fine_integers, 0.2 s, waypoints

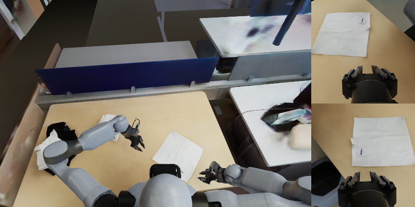R 229 -261 93, 25 37 -89, 83 -56 0, 31. L 401 112 114, -17 -42 -89, -89 45 -4, 30. Camera -89 29 1219, 64 -1 -77, 0 -100 0
22915,-26073,9256,-25296,-13409,-6016,3089,40102,11158,11420,14191,-23432,3874,2964

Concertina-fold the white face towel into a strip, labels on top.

22599,-26196,8634,-25197,-13388,-6050,2970,39615,9633,9067,13007,-24092,3023,2953
